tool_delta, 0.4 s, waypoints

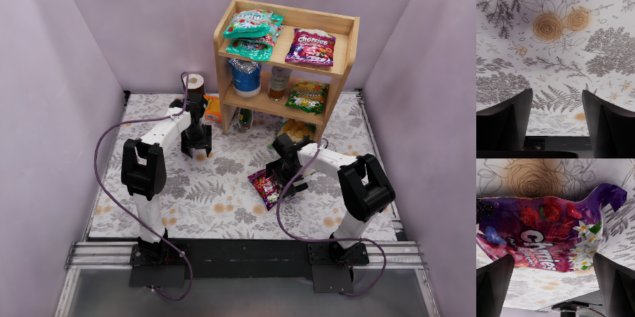R 128 920 421, -9 100 2, 42 6 -91, 90. L -162 860 535, 2 99 13, 100 -3 5, 58. Camera 951, -1 86 51, 100 2 0

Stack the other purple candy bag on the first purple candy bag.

R450487518496500476501 L500503502493502514499
